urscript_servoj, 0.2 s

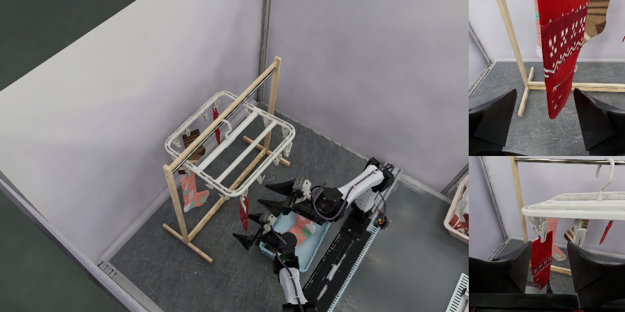R joints 72 95 95 25 58 -23, 275 72 468, 95 21 21, 21 -98 2, 55. L joints -52 73 35 47 -56 10, 324 125 254, 99 7 7, 7 -100 -5, 85. Camera 0 612 1563, 33 -45 -83, -80 -59 0
servoj([1.2612, 1.6634, 1.6549, 0.4346, 1.0183, -0.3958]) # right
rq_move(93) # right
servoj([-0.9037, 1.2738, 0.6144, 0.8133, -0.9689, 0.1790]) # left
rq_move(2) # left

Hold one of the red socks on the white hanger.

rq_move(91) # right
servoj([-0.8658, 1.3556, 0.7113, 0.7819, -0.8887, 0.1282]) # left
rq_move(49) # left
